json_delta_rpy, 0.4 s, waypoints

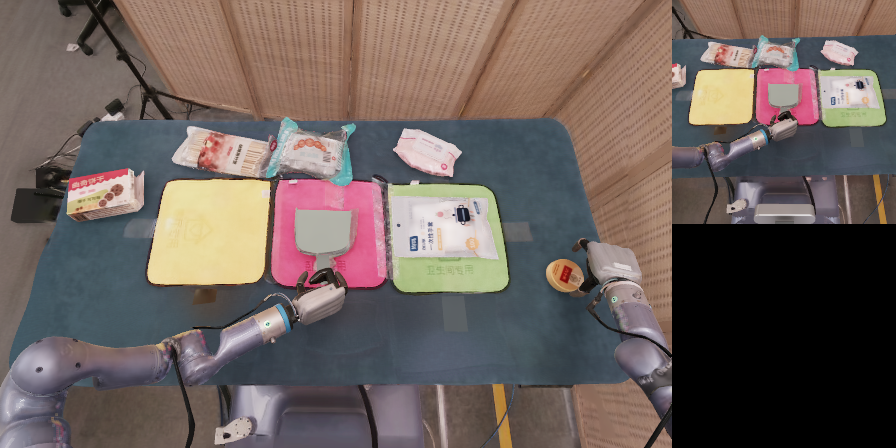R 420 -581 54, 10 36 -93, 97 -25 1, 97, tips -44 66 134, -52 152 134, -59 80 103, -62 71 73, -74 69 56. L 402 4 52, 68 1 -74, 2 -100 0, 61, tips 3 76 135, 17 129 151, 30 78 108, 41 74 87, 54 72 71. Camera 224 -23 829, 36 0 -93, 2 -100 1

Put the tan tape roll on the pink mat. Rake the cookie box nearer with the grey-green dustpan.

{"right": {"position": {"x": -0.3, "y": 0.8, "z": -37.4}, "rotation": {"roll": 0.1, "pitch": 0.1, "yaw": 0.0}, "grip": 1.00}, "left": {"position": {"x": -1.5, "y": -0.6, "z": -32.8}, "rotation": {"roll": -0.2, "pitch": -0.1, "yaw": -0.5}, "grip": 0.56}}
